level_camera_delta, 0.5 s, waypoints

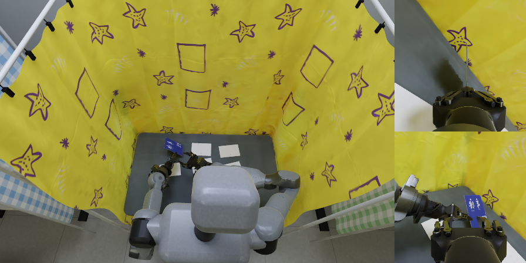R -105 1284 584, -67 53 51, 52 -16 84, 60. L -153 1379 662, 29 43 85, 59 -78 19, 1. Camera 1444, -1 86 52, 100 1 0

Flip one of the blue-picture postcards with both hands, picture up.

R500501499500500500499 L508508508486487463499
